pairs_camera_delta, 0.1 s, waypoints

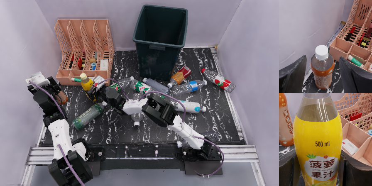R -286 -34 975, -82 -54 19, 57 -71 40, 52. L -464 -47 839, -52 -73 45, 85 -46 26, 55. Camera 954, -2 -51 -86

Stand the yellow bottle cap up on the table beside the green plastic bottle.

R: position x=-2 y=+15 z=+7 rotation rx=+0.4 ry=-1.7 rz=-0.1 grip=-39 | L: position x=+1 y=+0 z=+0 rotation rx=+0.0 ry=-0.2 rz=+0.1 grip=+1
